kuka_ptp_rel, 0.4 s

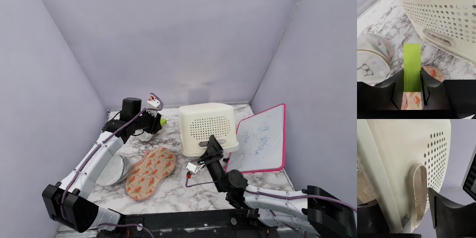R joints 59 65 18 64 37 -106, 270 -123 275, 92 32 22, -23 2 97, 53. L joints -22 88 87 -35 19 12, 384 110 261, 59 -57 -57, -68 -73 2, 26. Camera -66 15 822, 65 -1 -76, -5 -100 -3

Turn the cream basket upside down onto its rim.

R: PTP_REL {A1 -0.13, A2 -0.05, A3 -0.18, A4 0.75, A5 -0.46, A6 -0.79}
R: GRIP(51.5)
L: PTP_REL {A1 -0.06, A2 0.12, A3 0.21, A4 -0.06, A5 -0.05, A6 -0.04}
L: GRIP(0.0)
